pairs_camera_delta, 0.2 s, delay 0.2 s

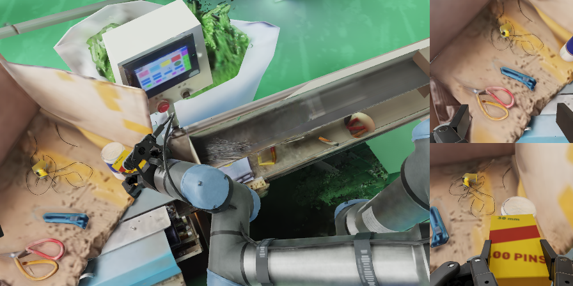R -202 59 804, -63 -7 78, 54 -75 37, 52. L -437 170 578, -16 3 99, 93 -34 16, 88. Camera 1062, 0 -48 -88

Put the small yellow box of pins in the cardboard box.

R: position x=-133 y=+18 z=+8 rotation rx=+0.6 ry=-5.9 rz=-5.4 grip=-40
